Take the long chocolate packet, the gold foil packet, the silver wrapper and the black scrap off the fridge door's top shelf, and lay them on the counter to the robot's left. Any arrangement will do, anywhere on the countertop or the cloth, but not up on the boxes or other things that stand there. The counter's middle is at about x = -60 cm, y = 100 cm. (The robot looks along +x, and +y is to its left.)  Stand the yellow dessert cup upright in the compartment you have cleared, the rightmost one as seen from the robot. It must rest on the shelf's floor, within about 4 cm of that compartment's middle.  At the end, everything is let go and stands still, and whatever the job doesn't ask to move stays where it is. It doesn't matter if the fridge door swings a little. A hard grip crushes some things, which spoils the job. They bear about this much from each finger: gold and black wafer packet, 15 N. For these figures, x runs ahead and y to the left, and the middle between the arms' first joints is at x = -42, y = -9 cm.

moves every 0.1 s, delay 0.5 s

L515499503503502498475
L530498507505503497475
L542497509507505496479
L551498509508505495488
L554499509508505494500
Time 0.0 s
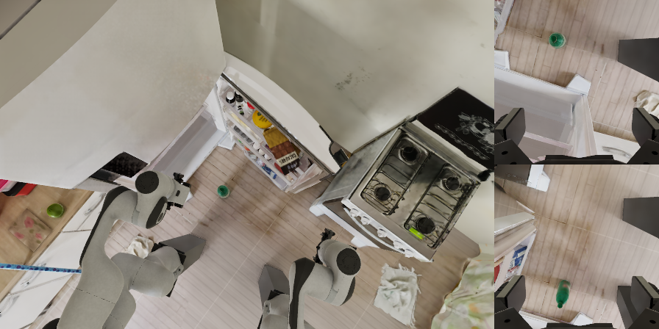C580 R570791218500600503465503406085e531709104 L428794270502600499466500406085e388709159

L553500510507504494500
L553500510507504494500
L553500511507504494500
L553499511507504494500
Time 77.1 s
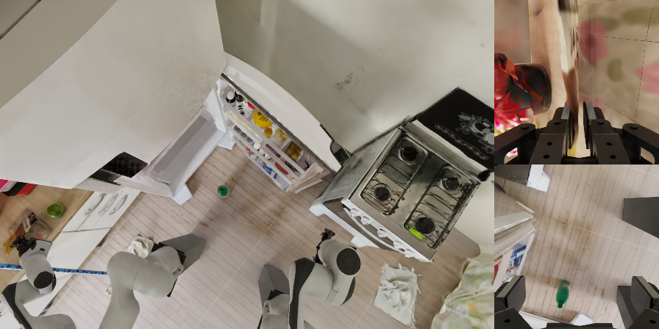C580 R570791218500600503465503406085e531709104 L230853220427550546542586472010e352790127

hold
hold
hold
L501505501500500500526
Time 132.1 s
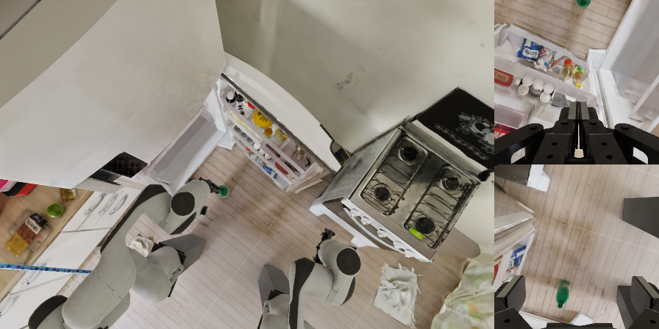C580 R570791218500600503465503406085e531709104 L464790283509595531405499530001e386705172

L563489520503508498499
L563489520504508498499
L563489520504509498499
L563489520504510498499
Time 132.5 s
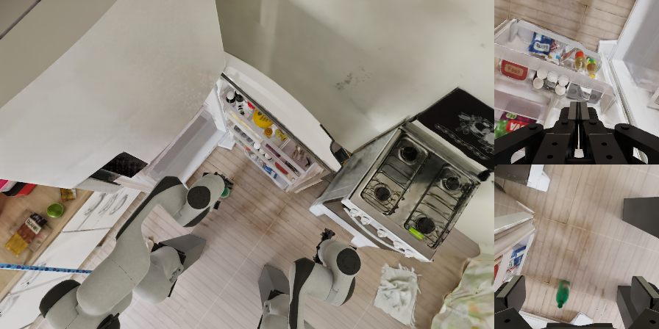C580 R570791218500600503465503406085e531709104 L477791288512594531407499536001e394702183

L562489520504510498499
L563488520504510498499
L564488520503510498499
L564488519503510498499
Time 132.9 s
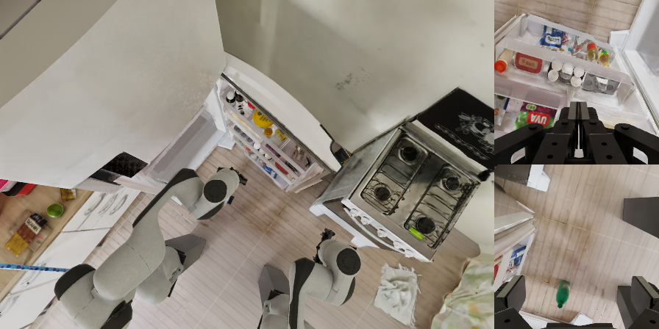C580 R570791218500600503465503406085e531709104 L491792293514594531409500542001e402701192

L565488519503510498499
L566488518503510498499
L566488517503510497499
L565487516503510497499
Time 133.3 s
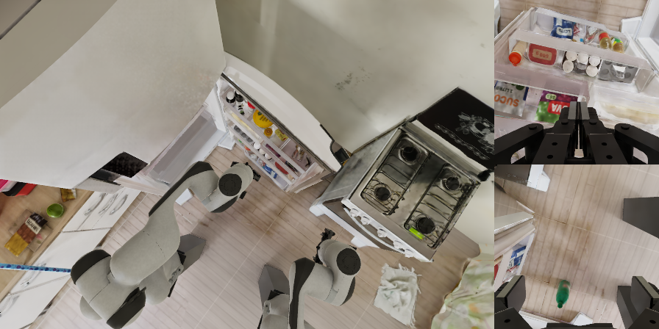C580 R570791218500600503465503406085e531709104 L505793298518593531413500550001e411702201

L562487515503510498499
L557486513503509498499
L551486511502507498499
L539485507502505498499
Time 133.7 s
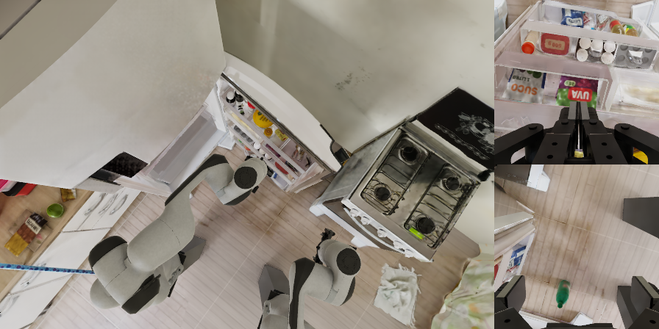C580 R570791218500600503465503406085e531709104 L519794303521593530418500557001e419705210

L534484505502505499499
L530483503502504499499
L528482502501504499499
L526483500501504500499
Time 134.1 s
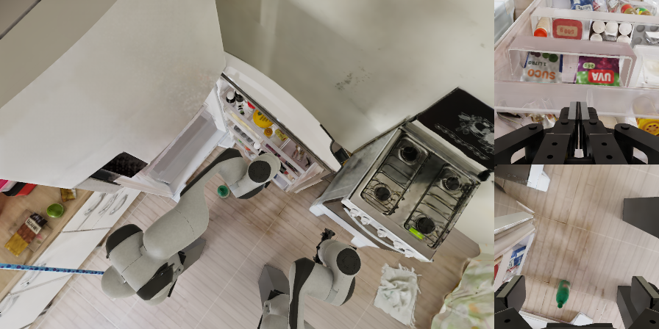C580 R570791218500600503465503406085e531709104 L532795307524592530422500563001e426709216

L525483499501504500499
L524483499501504500499
L524483499501503499499
L523483499501503499499
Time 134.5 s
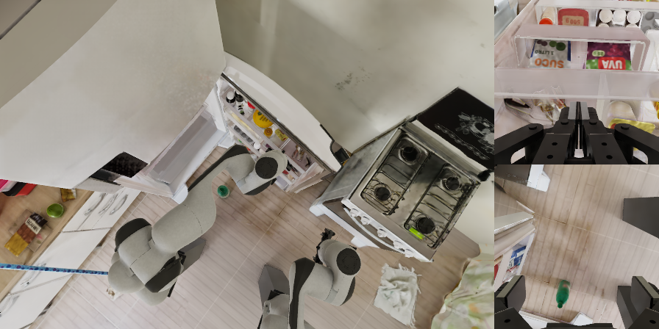C580 R570791218500600503465503406085e531709104 L538795309526592530424500565001e430712220

L520483498
L517483496
L515482495
L514482494
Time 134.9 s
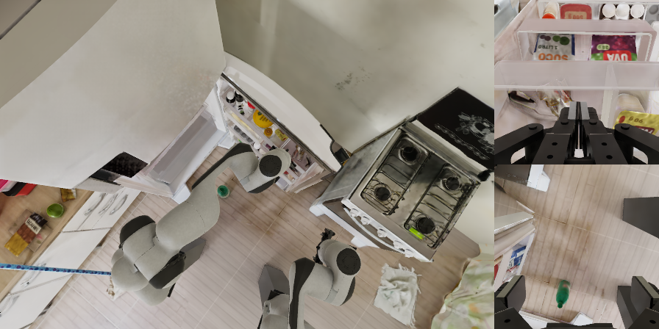C580 R570791218500600503465503406085e531709104 L541795311527592529426500567001e432713222

L513482494
L513482494
L511484495
L507489497
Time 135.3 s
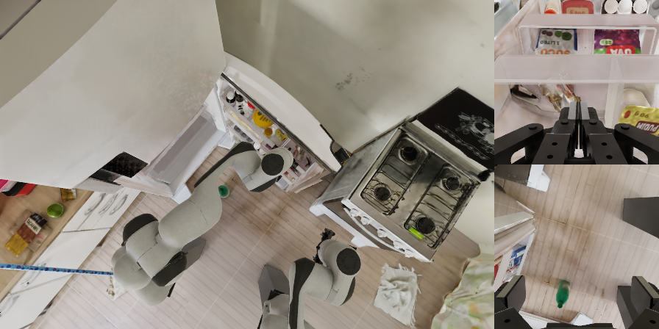C580 R570791218500600503465503406085e531709104 L543796312527592529426500567001e434714223

L502495499
hold
L498502501
L498502501
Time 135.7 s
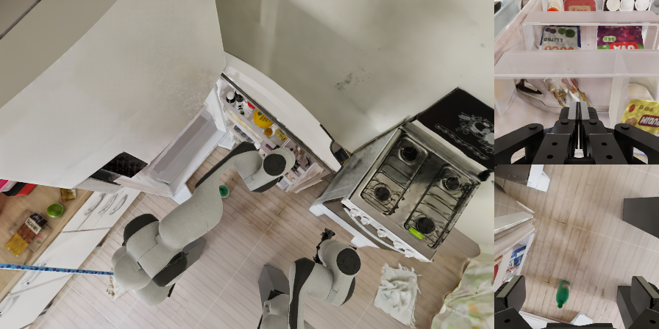C580 R570791218500600503465503406085e531709104 L545792310528591529427500568001e434714223

L498502501
L498501501
L498501501
L498500501
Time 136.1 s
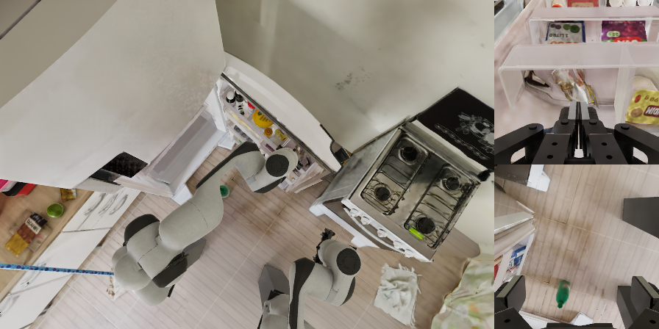C580 R570791218500600503465503406085e531709104 L546791310528591529427500569001e434714222

L498500501
hold
hold
hold
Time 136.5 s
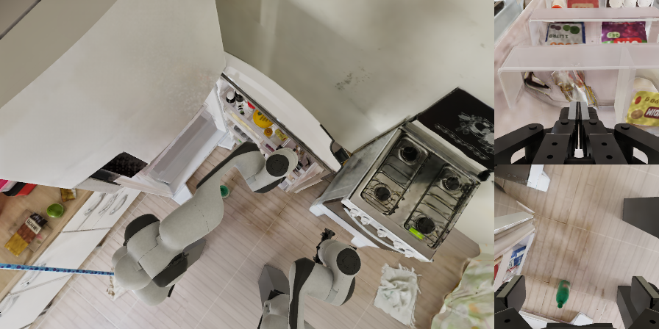C580 R570791218500600503465503406085e531709104 L546791310528591529427500568001e435715222

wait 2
L508512503502500499540
L516524507503500497540
L524534511505500496540
L527540513505497496540
L527539514505495497532
L522526511504495498523
L520519512503494498515
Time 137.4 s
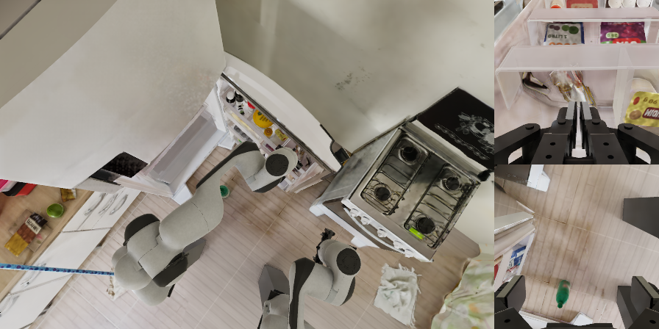C580 R570791218500600503465503406085e531709104 L547793311528591529427500569013e436716224

L518514513503492498506
L517513514503491499500
L516509511503493499500
L516509510503494499500
